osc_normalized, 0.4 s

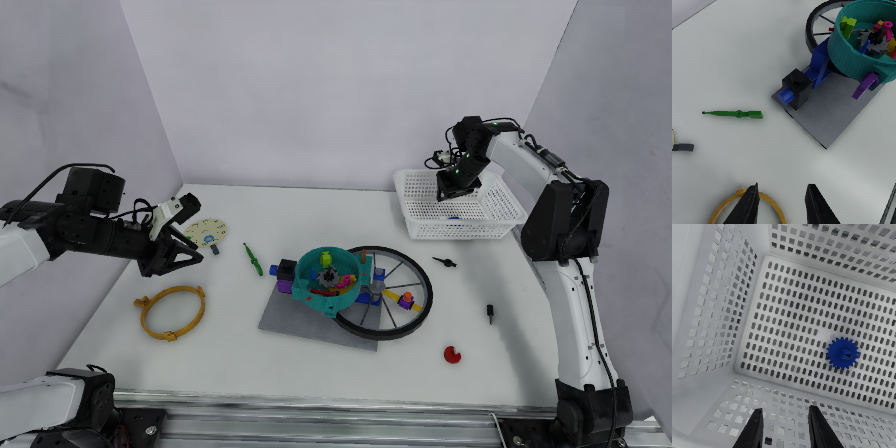R 549 -291 144, 38 11 -92, 32 -95 2, 30. L 247 282 211, 44 -60 -67, -81 -59 -1, 25. Camera -174 11 666, 75 0 -66, 2 -100 2

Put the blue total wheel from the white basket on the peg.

[0.062, -0.245, -0.130, -0.009, 0.027, -0.095, 0.38, 0.000, 0.000, 0.000, 0.000, 0.000, 0.000, 0.50]
